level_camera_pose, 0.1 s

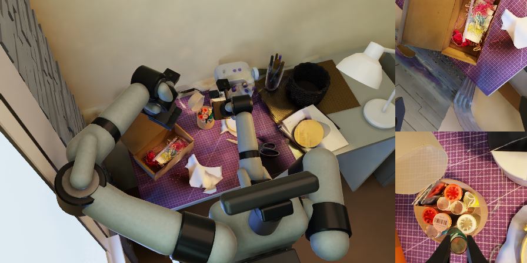R 66 1192 800, -42 81 42, 90 30 32, 12. L -120 896 590, -6 96 28, 89 18 -43, 89. Camera 1293, 0 86 51, 100 0 0
R516798450458581542590530532012 L470724397494596528589518457089

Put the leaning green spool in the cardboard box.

R516796450458580542590530533006 L470725397
